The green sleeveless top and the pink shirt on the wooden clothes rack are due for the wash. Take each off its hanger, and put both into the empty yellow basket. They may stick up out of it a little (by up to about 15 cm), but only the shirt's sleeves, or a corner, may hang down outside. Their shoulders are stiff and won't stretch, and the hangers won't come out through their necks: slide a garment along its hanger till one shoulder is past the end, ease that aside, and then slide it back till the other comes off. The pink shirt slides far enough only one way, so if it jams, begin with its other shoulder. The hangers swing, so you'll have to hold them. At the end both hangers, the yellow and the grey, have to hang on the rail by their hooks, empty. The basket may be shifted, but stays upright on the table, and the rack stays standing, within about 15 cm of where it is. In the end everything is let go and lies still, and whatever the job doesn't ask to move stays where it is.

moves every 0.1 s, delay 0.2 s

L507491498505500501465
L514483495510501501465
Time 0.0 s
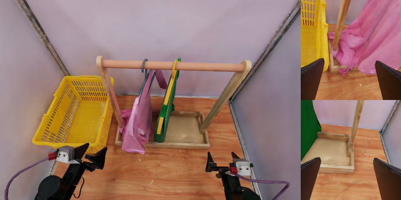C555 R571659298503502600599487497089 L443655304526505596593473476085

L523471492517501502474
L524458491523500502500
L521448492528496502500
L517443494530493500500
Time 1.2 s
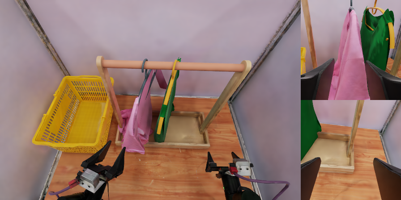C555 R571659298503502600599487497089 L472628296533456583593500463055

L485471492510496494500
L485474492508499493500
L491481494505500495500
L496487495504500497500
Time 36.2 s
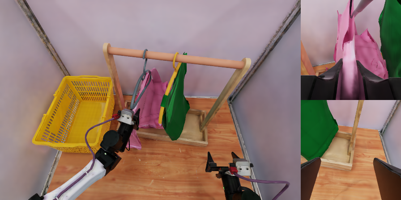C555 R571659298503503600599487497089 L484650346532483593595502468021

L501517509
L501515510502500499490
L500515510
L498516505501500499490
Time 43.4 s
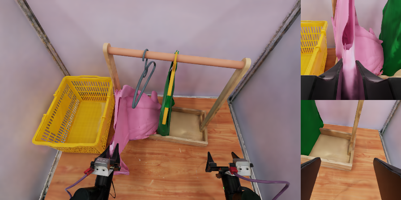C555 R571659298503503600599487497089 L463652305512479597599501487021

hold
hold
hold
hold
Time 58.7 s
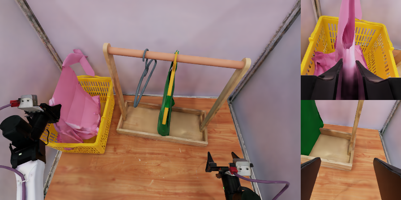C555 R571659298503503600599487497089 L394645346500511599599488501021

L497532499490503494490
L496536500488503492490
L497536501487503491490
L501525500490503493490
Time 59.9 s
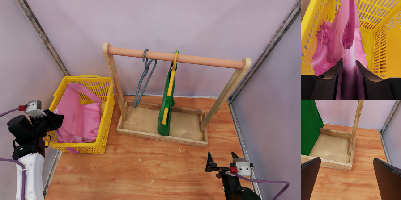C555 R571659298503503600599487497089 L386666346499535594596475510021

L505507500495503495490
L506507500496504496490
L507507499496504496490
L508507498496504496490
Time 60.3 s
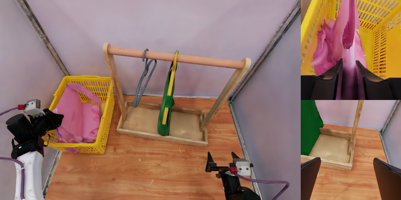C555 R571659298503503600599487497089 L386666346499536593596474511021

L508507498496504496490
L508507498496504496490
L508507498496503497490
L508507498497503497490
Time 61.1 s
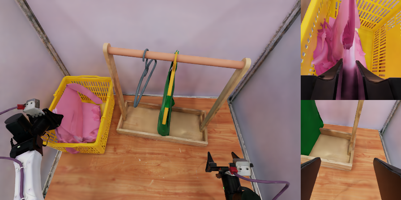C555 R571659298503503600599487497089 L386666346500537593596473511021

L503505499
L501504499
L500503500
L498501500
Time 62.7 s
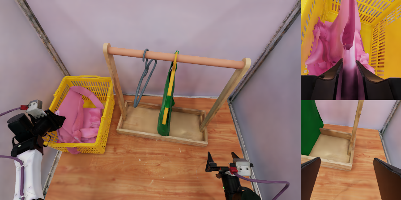C555 R571659298503503600599487497089 L387669345503541591595471510021

L501495500
L501498500
hold
hold
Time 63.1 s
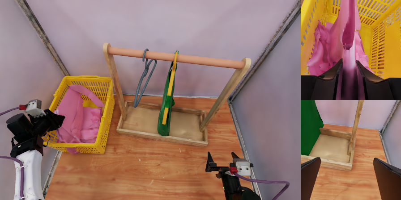C555 R571659298503503600599487497089 L387668345503539592595472509021

hold
L499506501496499499490
L497512502493499498490
L494518503489498497490
L492523504486498496490
L491526504485497496490
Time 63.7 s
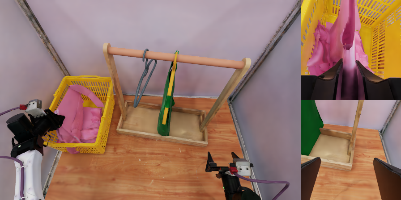C555 R571659298503503600599487497089 L386669346502542591595472510021

L494522502488498496490
L496520500489498497490
L497520498489498496490
L496522499488498496490
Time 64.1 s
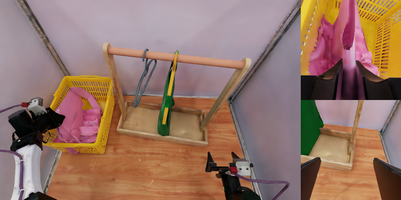C555 R571659298503503600599487497089 L385671348502547588595471513021

L495525499487498496490
L494527498486497496490
L495529497486497496490
L496529496487497496490
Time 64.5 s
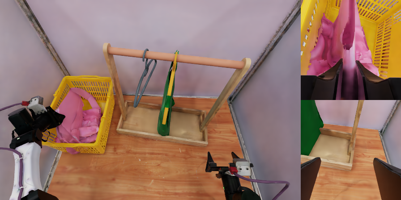C555 R571659298503503600599487497089 L385671349502549587595471514021

L495529495488497496490
L495528494488497496536
L494528494488497497536
L495527494488497497530
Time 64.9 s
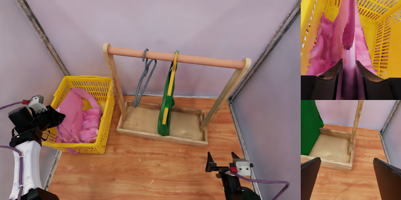C555 R571659298503503600599487497089 L384673349502551586595471515040

L497520495491498497500
L498512496494499497500
L499505497497499498500
hold
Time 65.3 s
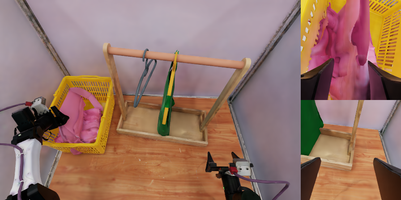C555 R571659298503503600599487497089 L384679348502558581593470519056

L499497500
L499497500
L499497501
hold
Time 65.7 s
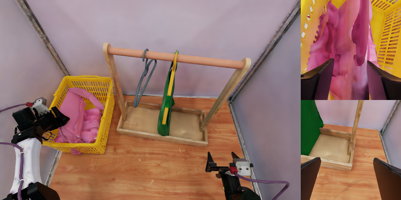C555 R571659298503503600599487497089 L384679348502559581593470520056

hold
L501488494
L500478487
L501463478
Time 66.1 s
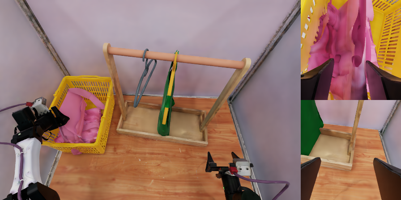C555 R571659298503503600599487497089 L384679348502559581593470520056

L501452469
L506444463502502501500
L513442461503504502500
L527446463507508504500
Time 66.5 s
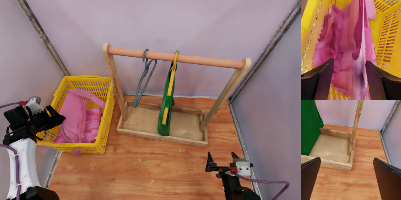C555 R571659298503503600599487497089 L381665341499558581593471522056

L537452466510511506500
L546462472513513508500
L549469478515514510500
L550480485516514510500
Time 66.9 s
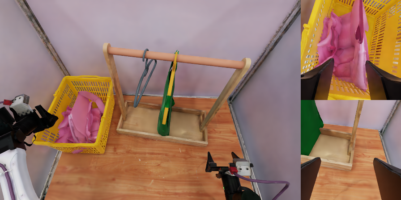C555 R571659298503503600599487497089 L387650333499550587596476514056

L548482494517514511500
L533487500514510509500
L532486504515509509500
L533486506516507510500
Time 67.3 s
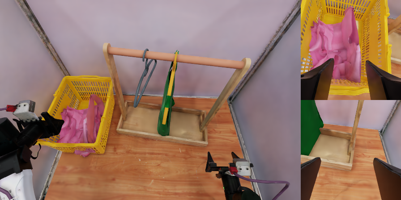C555 R571659298503503600599487497089 L402643327506537593599484500056

L530491507514506509500
L532492510515504508500
L531491514516501507500
L534497518516501506500
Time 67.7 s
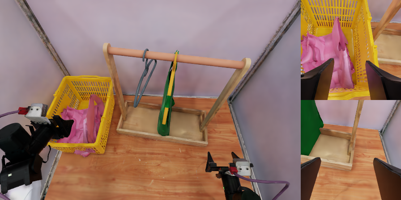C555 R571659298503503600599487497089 L413639327512526596599493489056

L535500522515500504500
L530501526515498501500
L529502528514496500500
L528504530513496498500
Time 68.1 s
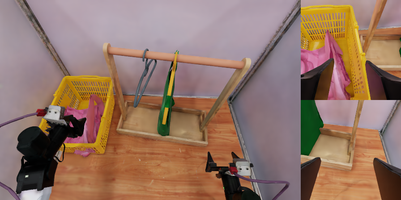C555 R571659298503503600599487497089 L427640331518516597598501482056

L528506532512496497500
L525508531511496497500
L517506523509496496500
L515504518509496496500
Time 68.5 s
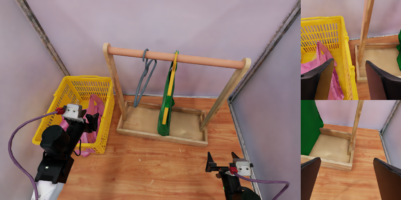C555 R571659298503503600599487497089 L438643339519507598598503481056

L512501515509497496500
L514503514508498496500
L514507513506498497500
L512509511505498497500
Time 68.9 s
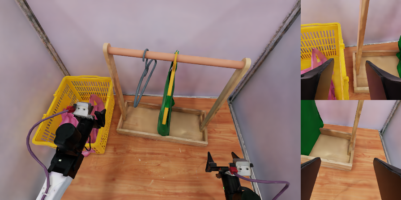C555 R571659298503503600599487497089 L443643344518500598598503482056

L510508509504499497500
L508507507504499497500
L507507507503499497500
L509509506503499498500
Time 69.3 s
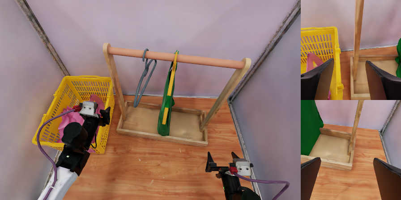C555 R571659298503503600599487497089 L446644347518497598598503483056

L509510505502500498500
L507510504
L504509502
L502509501
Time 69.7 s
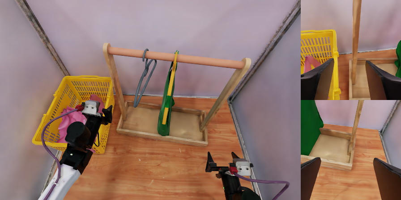C555 R571659298503503600599487497089 L448644349518495598598503483056

L502509500
L503510500
L503510500
L502509500
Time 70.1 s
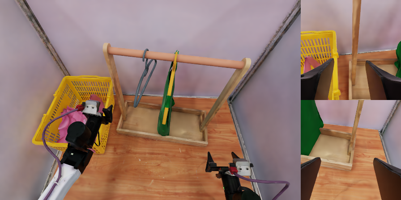C555 R571659298503503600599487497089 L448644349517494598598503483056

L502504500
hold
hold
hold
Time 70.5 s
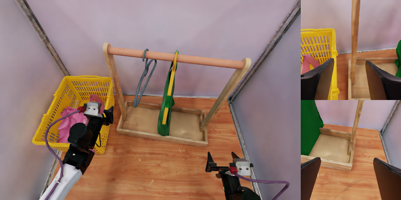C555 R571659298503503600599487497089 L449646349517494598599502483056

L500502500
L500503500
L500502500
hold
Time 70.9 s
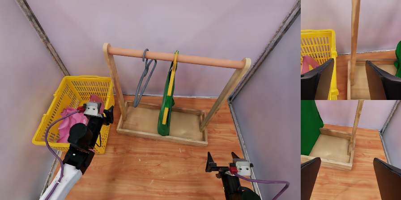C555 R571659298503503600599487497089 L449646349517494598599501483056

hold
hold
R503500515500501501466
R505500530501503502466
R505499529501502502475
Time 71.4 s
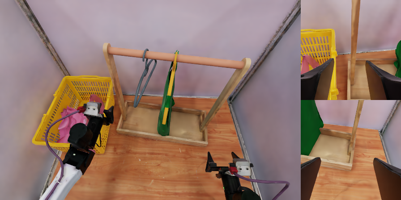C555 R571659299504503600599487497081 L449646349517494598599501483056

R501498535502501503500
R500492536505500505500
R502488541506501506500
R505488546507502507500 L501502508
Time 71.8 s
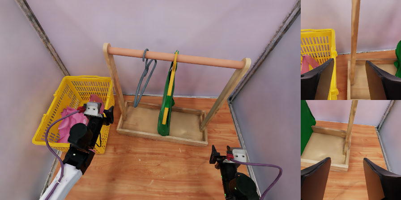C555 R574662309509507599599487492055 L449646349517494598599501483056

R504484548507502507500 L503504515498500500500
R504475546510501507500 L505504521
R504470546512502507500 L506498527499499499500
R506468546513502507500 L507487530501499499500
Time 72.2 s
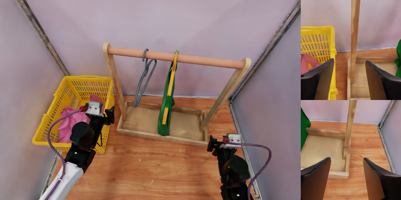C555 R577668325513512598599490488055 L450653353517501599598502483056

R506471546512503506500 L507481531503499498500
R506475547510503506500 L508483534502500498500
R506476545510502505500 L509488534
R506476539510502505500 L508488532501500498500
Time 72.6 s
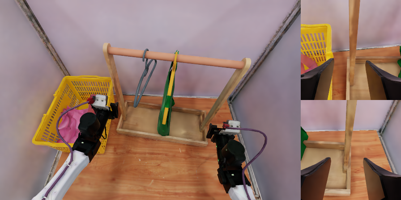C555 R579666337516509598599494485055 L452653361517502599599502483056

R506478533509501504500 L506488529
R504478527508501503500 L504485525
R503479524507500502500 L503484522
R502481517507500502500 L501485516
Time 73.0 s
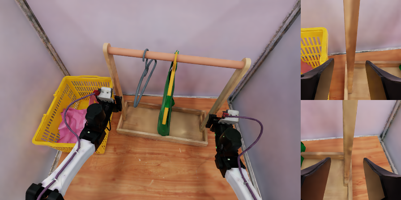C555 R581665349518507598598497482055 L455655372517504598599501483056

R502483514506499502500 L500486514
R502485512506499502500 L499485512
R502484513505499501500 L499483512
R502484514505499501500 L499484512
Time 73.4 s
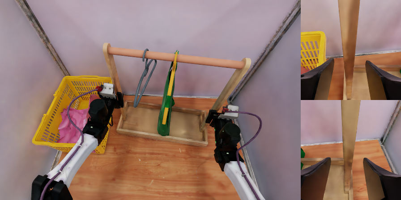C555 R582665353518506598598498482055 L456655375517504598599501483056

R501485513505499501500 L499486511
R502485513505499501500 L499487512
R502487511505500501500 L499487510
R501486508505500501460 L499487507501500500460
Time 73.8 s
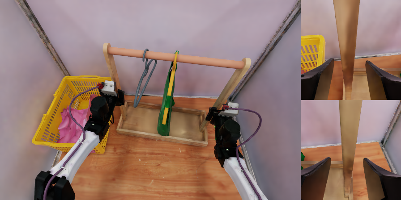C555 R582664356518505598598498482055 L457655378517503598599501483056

R501486505505500501460 L498486504501500500460
R501485504505500501460 L498486503502500499460
R498484504505499501481 L499486502502501499482
R499484504504499501482 L499486502502500499485
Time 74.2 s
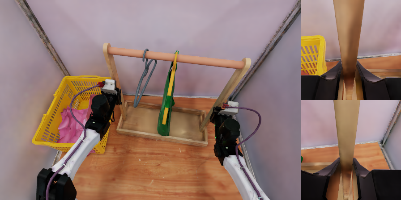C555 R583665357519506598598499481017 L457655380516504599599501484016

R499485503504499500483 L499486502502500499485
R500485503504499499483 L501486501503501499485
R499486502504499499490 L500487500503501499490
R499486501504499499490 L501487500504501499490
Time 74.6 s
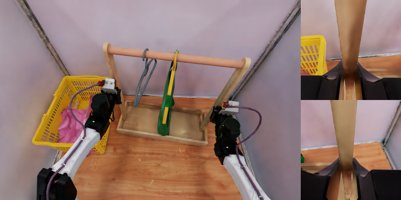C555 R583665358519506598598500481017 L457655380516506599599501484017

R499486501504499499490 L501487500504501499490
R499486500504499499490 L501487500504501499490
R499486500504499499490 L502487499504501499490
R499486500504499499490 L501488500504501499490
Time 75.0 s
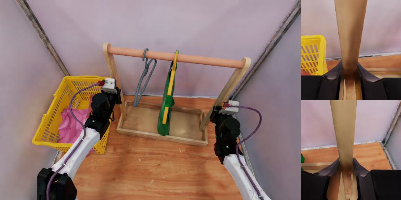C555 R583665358519506598598500481017 L457655380516506599599501484017

R500487500504500499490 L501488500504501499490
R500487500504500499490 L501488500504501499490
R500487500505500499490 L501488500504501499490
R500487500504500499490 L501489500504501499490
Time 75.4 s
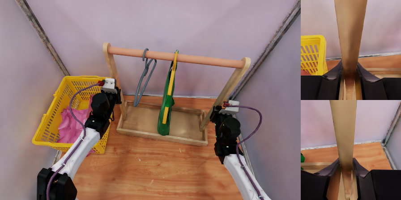C555 R583665358518507598598500482017 L457655380516506599599501484017

R499488499504499499490 L500489495504500499490
R498488498504499499490 L498489491504500499490
R495489495504497499490 L495490483503498499490
R493489493504496499490 L491491475503497499490
R491490490504495499490 L488492466503496499490
R490491488504495499490 L485492462503494499490
R491492485504496499490 L486492461503494499490
R491492483504496500490 L488493463503495500490
R494492484504498500490 L491492471503496500490
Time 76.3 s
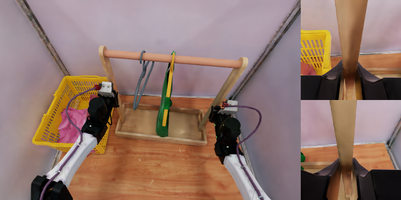C555 R580664357511507599599500489017 L452655372511506599599501489017

R496493485504499500490 L493493473504496500490
R497493486504499500490 L494493475504496500490
R497493486504500500490 L494493474504496500490
R497493487504500500490 L495493476504496500490
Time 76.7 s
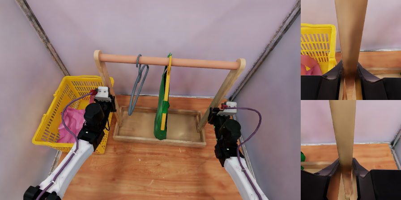C555 R578664356507507600600500493017 L450655367509506599600501491017

R498493488504500500490 L496493479503497500490
R498493488504500500490 L496493480503497500490
R499493488504501500490 L496493480503497500490
R499493488504501500490 L496493479504496500490
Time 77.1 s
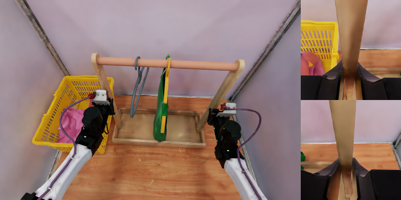C555 R577665355505507600600500495017 L448655364507506600600501493017

R499493488504501500490 L496493479504496500490
R500493489505501500490 L497493482504497500490
R500493489505501500490 L498493486504498500490
R500493490504502500490 L499493488504498500490
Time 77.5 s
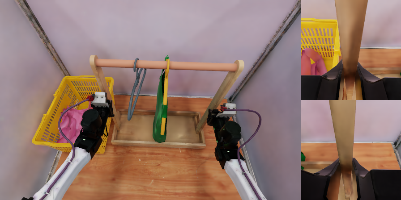C555 R576665354504507600600500496017 L448655361505506600600501495017

R501493491504502500490 L499493489504498500490
R501493491504502500490 L499493489504498500490
R501493491505502500490 L499493489504498500490
R501493493504502500490 L499493491504498500490
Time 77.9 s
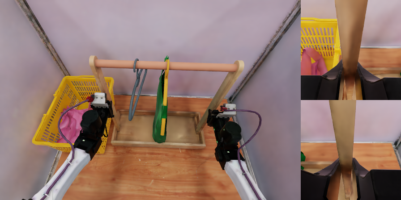C555 R576665353504507600600500496017 L447655360505506600600501495017

R501494496504502500490 L500493495503499500490
R502494500504502500490 L500493500
R502494501504502500490 L501494501
R502493502503502500539 L501494501503500500540
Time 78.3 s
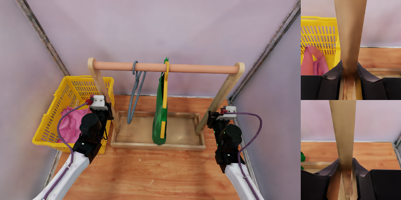C555 R575664351504506600600500496017 L447655358504505600600501496017

R502493502503502500539 L501493501503500500540
R502495502502501500536 L501496501502500500537
R501522503492500502500 L497525504491499503500
R499548494483499502500 L496548497483498505500
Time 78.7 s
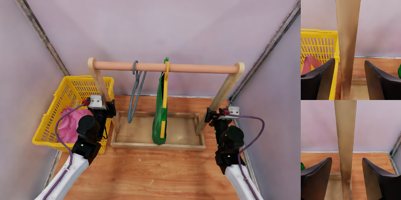C555 R576649350506485599600499494055 L448639355505486599600496494056

R499556483480499502500 L497554485481499506500
R499554468480499502500 L496550469481499506500
R498549456482499502500 L496548455482499506500
R498541459484499502500 L495542458483498505500
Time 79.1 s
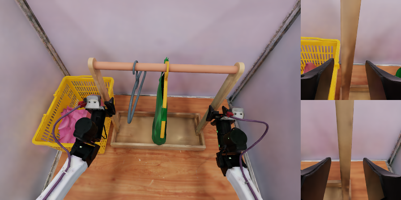C555 R576651347506487599600498494055 L448641353505487599600496494056

R499540461484499502500 L496542458484498506500
R501545463482500502500 L496546461483498506500
R502552467480500502500 L498553464482499508500
R507548466481501502500 L500548463483500508500
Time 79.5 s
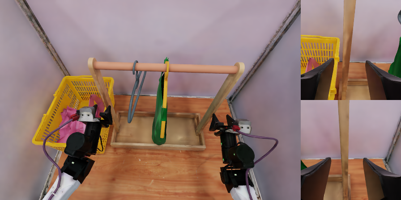C555 R577646332507482598600499493055 L448636337506483598600494493056

R511542468483503501500 L502542463485501508500
R515541468483504501500 L504540463486501509500
R519540469483505502500 L507539463488502509500
R521540470483506502500 L509539465488502510500
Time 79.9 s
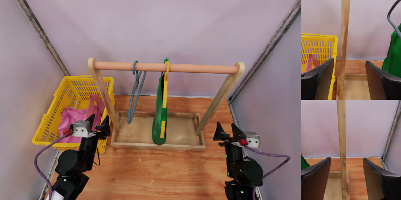C555 R578642321509477597600500491055 L449633325510479597599493489056

R520541473483505502500 L511539468488501511500
R518542475483504502500 L517537473489501512500
R517542477482503502500 L522536477491501513500
R516542479482502503500 L526536482492500514500
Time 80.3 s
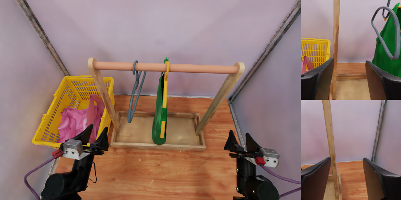C555 R587633305520469593598500480055 L453626308517470594597489479056

R514540480482501504500 L531533488495499514500
R513537481483500505500 L534525491498498512500
R511531480485499506500 L538521495500498511500
R503531490485496507500 L544521498501498512500
